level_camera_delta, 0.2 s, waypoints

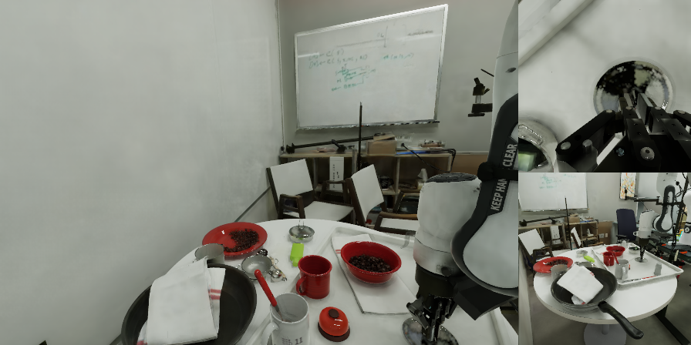R 331 474 404, 0 100 0, -95 0 -32, 10. Camera 497, -2 24 97, 100 7 0

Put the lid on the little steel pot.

R498498501500500500490
